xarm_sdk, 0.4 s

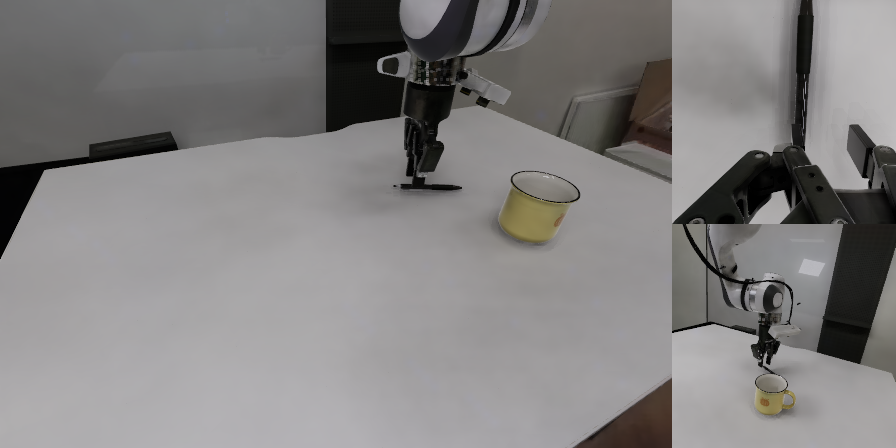R 676 -38 42, -2 0 -100, -93 37 2, 39. Camera 260 346 341, 70 -37 -61, -45 -89 2
arm.set_servo_cartesian([675.8, -38.0, 41.9, 179.0, -0.5, -111.5])
arm.set_gripper_position(373)

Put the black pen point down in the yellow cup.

arm.set_servo_cartesian([693.5, -37.2, 14.0, 180.1, 0.2, -112.8])
arm.set_gripper_position(370)
